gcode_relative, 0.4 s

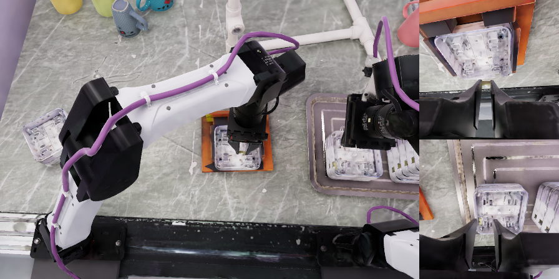R 219 -274 102, 37 -3 -93, -6 -100 0, 30. L 207 -46 74, -2 -1 -100, -11 -99 2, 16. Camera -2 7 706, 34 3 -94, 3 -100 -2

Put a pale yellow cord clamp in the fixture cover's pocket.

T2 G91 G1 X-3.6 Y-6.5 Z-20.1 A0.2 B0.3 C0.9 S9.1
